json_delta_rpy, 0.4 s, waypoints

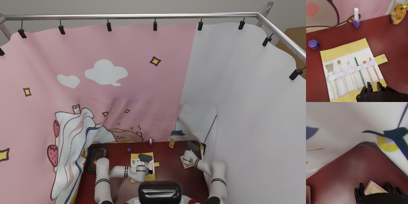R 436 -300 16, 41 -30 -86, -59 -81 0, 60. L 302 63 80, 30 -9 -95, -27 -96 0, 18. Camera -56 33 1316, 64 -2 -77, -3 -100 0

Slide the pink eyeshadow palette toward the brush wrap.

{"right": {"position": {"x": -40.7, "y": 46.5, "z": 1.1}, "rotation": {"roll": 5.7, "pitch": 8.2, "yaw": -1.9}}, "left": {"position": {"x": 0.2, "y": 0.1, "z": 0.1}}}
